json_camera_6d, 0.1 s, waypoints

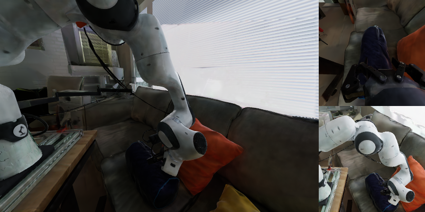R -18 287 607, -45 49 75, 81 -14 57, 88. Camera 797, 1 -96 -29
{"arm": {"position": [-0.018, 0.287, 0.607], "rotation": [-0.383, -0.859, 0.339, 0.810, -0.135, 0.571], "gripper": 0.088}}

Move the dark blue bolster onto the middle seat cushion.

{"arm": {"position": [-0.017, 0.224, 0.568], "rotation": [-0.355, -0.876, 0.326, 0.814, -0.119, 0.568], "gripper": 0.088}}
